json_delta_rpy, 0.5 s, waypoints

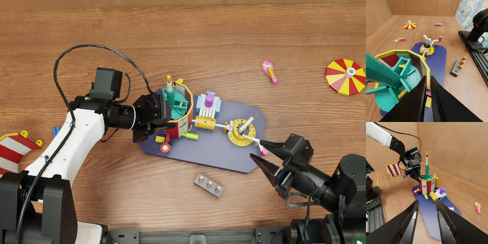R 183 -127 254, 62 72 -30, 76 -65 -1, 33. L 284 64 147, 3 -85 -53, -100 -4 1, 9. Camera 30 36 886, 33 -1 -94, -2 -100 0

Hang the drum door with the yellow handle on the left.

{"right": {"position": {"x": -0.2, "y": 0.2, "z": 0.2}, "grip": 0.37}, "left": {"position": {"x": -43.0, "y": 131.3, "z": 56.5}, "rotation": {"roll": 8.3, "pitch": -2.6, "yaw": 13.6}}}
